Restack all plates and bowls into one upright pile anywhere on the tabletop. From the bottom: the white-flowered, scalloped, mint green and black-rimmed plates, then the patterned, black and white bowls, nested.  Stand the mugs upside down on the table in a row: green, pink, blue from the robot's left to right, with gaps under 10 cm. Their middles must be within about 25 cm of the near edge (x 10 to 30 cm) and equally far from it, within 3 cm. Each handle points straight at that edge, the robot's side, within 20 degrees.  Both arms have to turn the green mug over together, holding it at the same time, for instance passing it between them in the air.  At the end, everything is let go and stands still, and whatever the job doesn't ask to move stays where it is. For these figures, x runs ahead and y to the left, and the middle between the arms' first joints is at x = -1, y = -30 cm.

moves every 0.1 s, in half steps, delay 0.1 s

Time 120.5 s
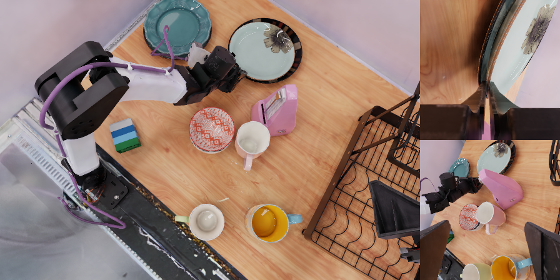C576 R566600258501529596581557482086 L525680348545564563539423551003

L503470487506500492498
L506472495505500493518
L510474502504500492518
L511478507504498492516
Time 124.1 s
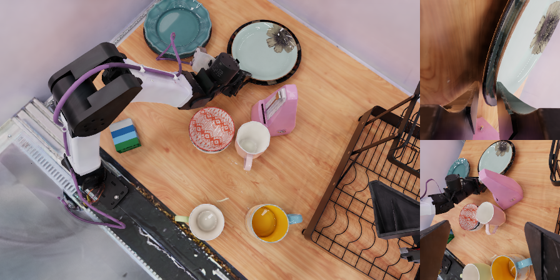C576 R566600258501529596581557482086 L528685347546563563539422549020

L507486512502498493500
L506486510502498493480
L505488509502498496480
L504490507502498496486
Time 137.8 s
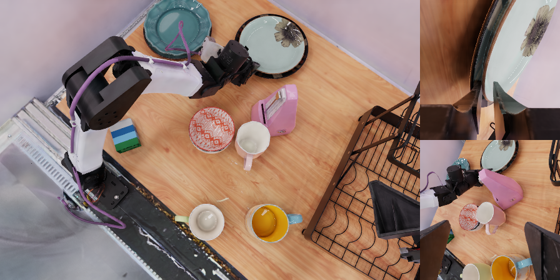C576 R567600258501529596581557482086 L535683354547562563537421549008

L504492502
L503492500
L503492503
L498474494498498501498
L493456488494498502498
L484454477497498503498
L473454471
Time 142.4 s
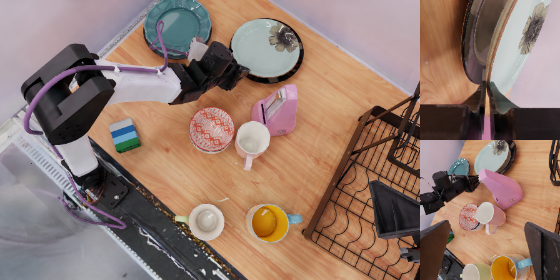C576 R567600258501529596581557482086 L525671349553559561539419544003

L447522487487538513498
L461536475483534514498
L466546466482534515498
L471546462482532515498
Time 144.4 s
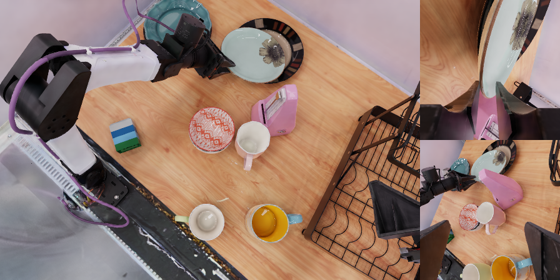C576 R567600258501529596581557482086 L517672349563566541555425536021

L484536490493496511500
L482534491493496511500
L482528491495496509500
L484524493496496508500
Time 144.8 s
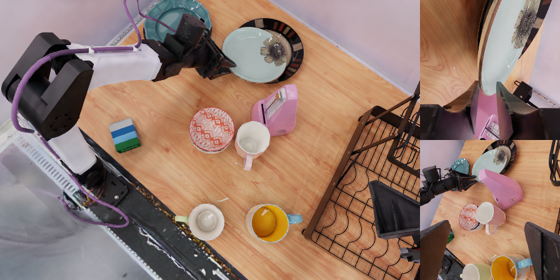C576 R567600258501529596581557482086 L516673349562567540556426537021

L485522492496496508500
L486518493495498507500
L489516493497498505500
L491514492497500505500
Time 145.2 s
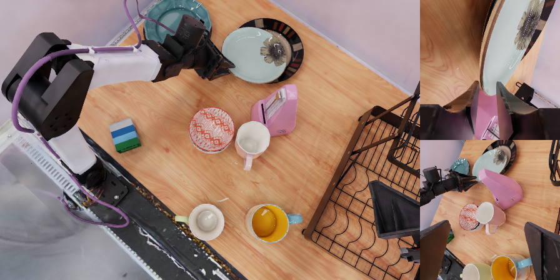C576 R567600258501529596581557482086 L516674349561568540557427537021

L491512492497500505500
L495506494
L499504496
L499502496
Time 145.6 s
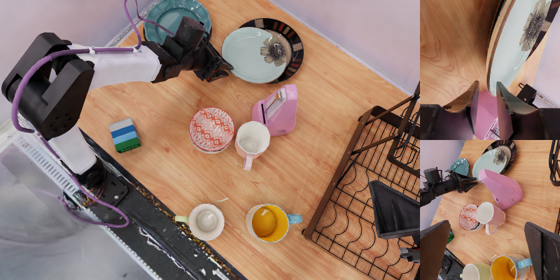C576 R567600258501529596581557482086 L515676348560570540558428539021

hold
hold
hold
hold
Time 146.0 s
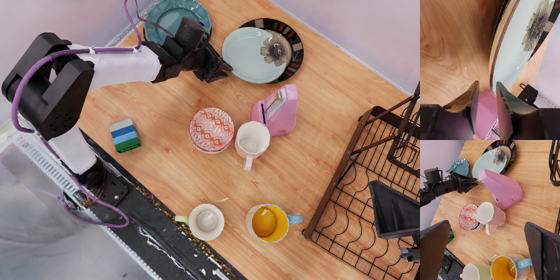C576 R567600258501529596581557482086 L514676348559570539558429539021

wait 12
L512502511502498493500
L521506519505498488500
L521506519505498488500
L516510516504498492500
L509510508
L507506505
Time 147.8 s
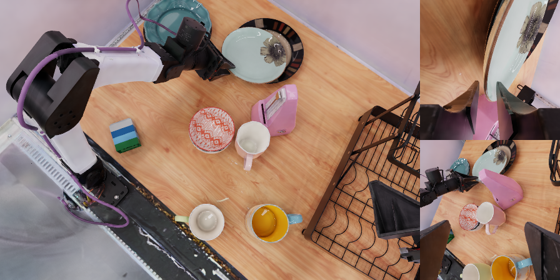C576 R567600258501529596581557482086 L516676350562567542556426536021

L505508503
L505508503
L504510502497498497480
L501508502497498497480
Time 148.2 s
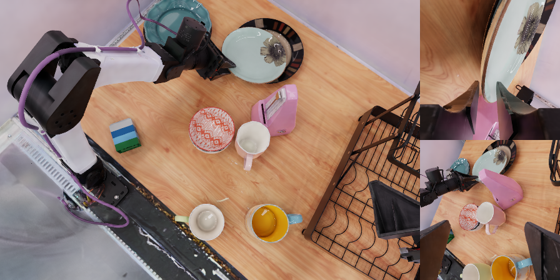C576 R567600258501529596581557482086 L517677350562566542555425537013

L500504500499500498488
L503494500
L503494500
L503494500
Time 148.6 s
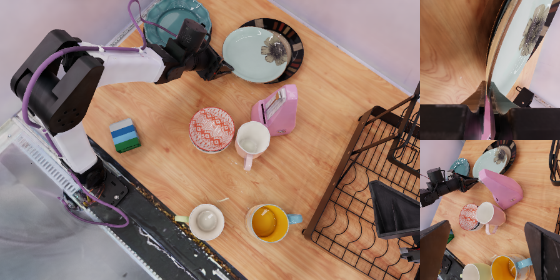C576 R567600258501529596581557482086 L517678350562567542555426538004

L503480500506500492497
L503464500512500483497
L503448500516502476497
L503430500520502471497
L504430502516502476497
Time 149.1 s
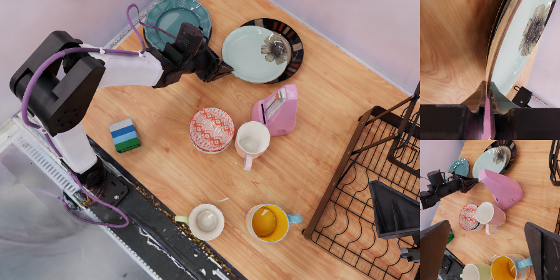C576 R567600258501529596581557482086 L516678350564563544552423536004

L508430506515502480497
L513432513513502481497
L514432514513502481497
L516432513513502481497
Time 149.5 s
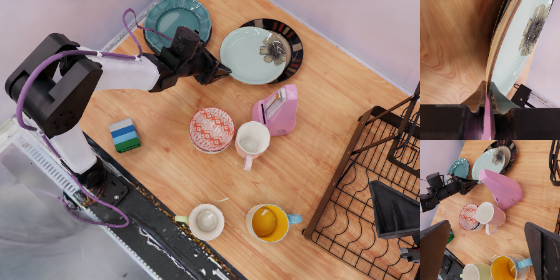C576 R567600258501529596581557482086 L515678348565562544550421536004

L516432513513502481497
L516434513513502481497
L517436514514502483497
L517446514511502485497
L516462513509502489497
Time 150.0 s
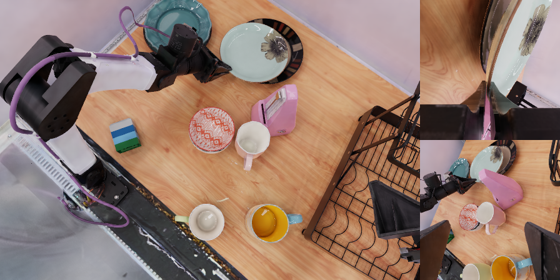C576 R567600258501529596581557482086 L515672349568557546547418533004

L511480509505500493497
L508490509
L506492508
L505494506
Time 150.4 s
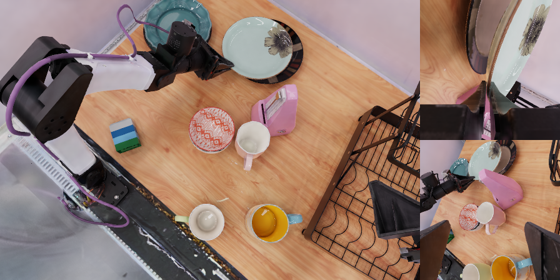C576 R567600258501529596581557482086 L516670349570555546545416531004

L504494507
L504496507
L505496506
L501500504
L498504501
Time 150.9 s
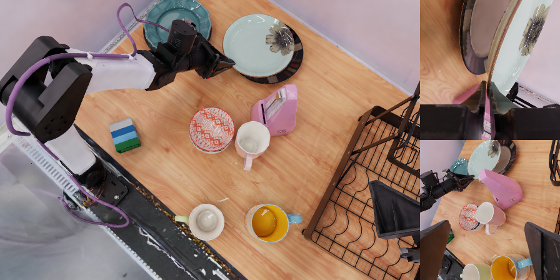C576 R567600258501529596581557482086 L517669350570554547544416530004

L498508501
L497508500
L497508500
L497508500
L497508500
L497508500
L494482502
L491456502
L462456514498488501497
L434458521498480501497
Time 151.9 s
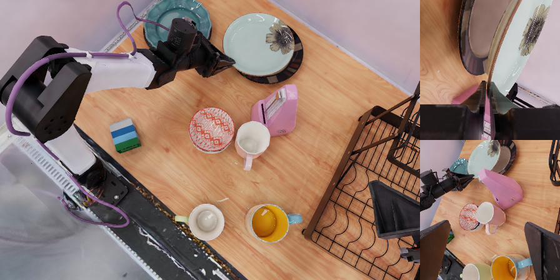C576 R567600258501529596581557482086 L516668351569555547544416532004

L421466524500476500497
L407490523498472504497
L398520515492472509497
L403536508488474510497
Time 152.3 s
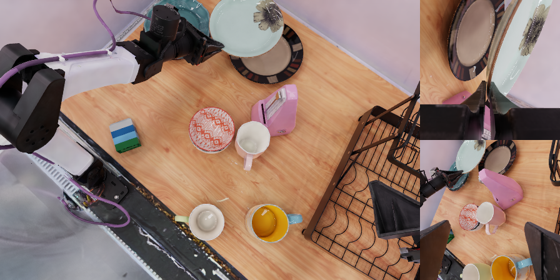C576 R567600258501529596581557482086 L506660358564550558537414534004

L400538508488472510497
L400530511490472506497
L406524509492474506497
L404522510491472505497
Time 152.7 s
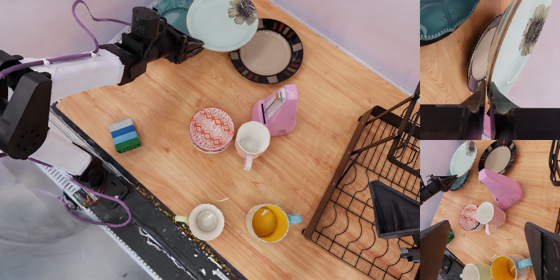C576 R567600258501529596581557482086 L491663362555554564534416541004

L404522513492472506497
L407526507491474505497
L410532505490474506497
L420538501490478506497
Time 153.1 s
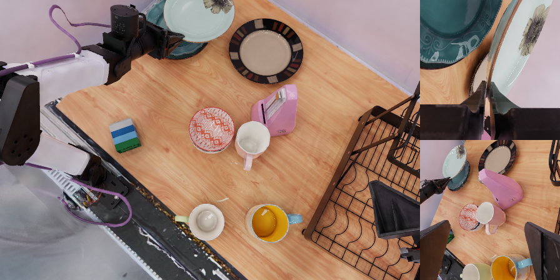C576 R567600258501529596581557482086 L478663368545554571528416546004

L434538495491482505497
L444536492491484505497
L461530488493490504497
L477528488495494504497
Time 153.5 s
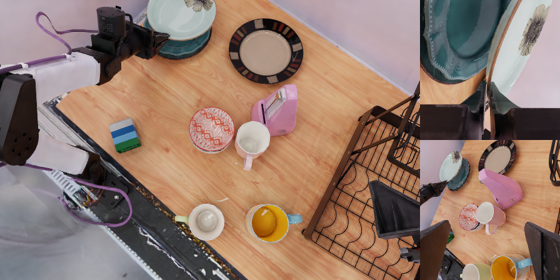C576 R567600258501529596581557482086 L469666369538557573525418551004

L486530486
L490536485
L490540485
L491544486
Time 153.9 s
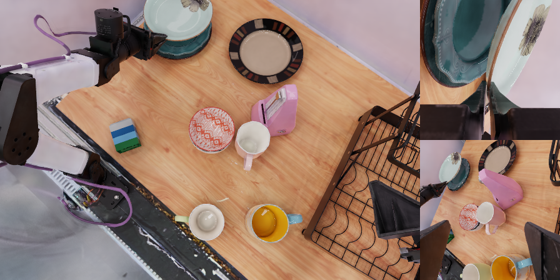C576 R567600258501529596581557482086 L469667369537556574525417550004

L491548486494498502497
L490552485494498502497
L490548485493498504497
L490540485494498502497
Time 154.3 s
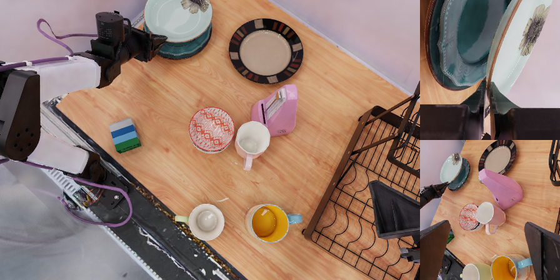C576 R567600258501529596581557482086 L468670369537556574524417550004

L491532486494498502497
L491528486
L493530485494498502497
L492532484493498504497
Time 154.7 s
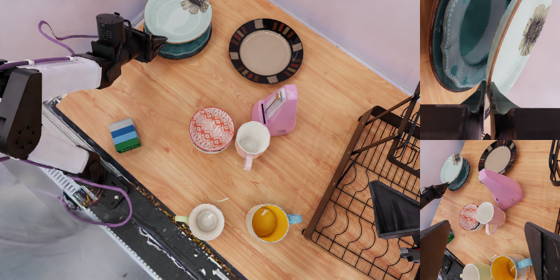C576 R567600258501529596581557482086 L468670370537555575524416549004

L493530485493498504497
L494522490494498502497
L496512495
hold
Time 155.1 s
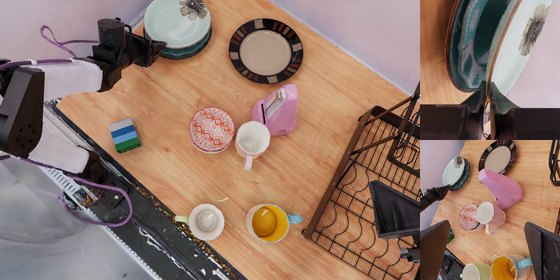C576 R567600258501529596581557482086 L467674368536558573525418552004

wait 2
L501506502
L501512502
L501518502
L500522500
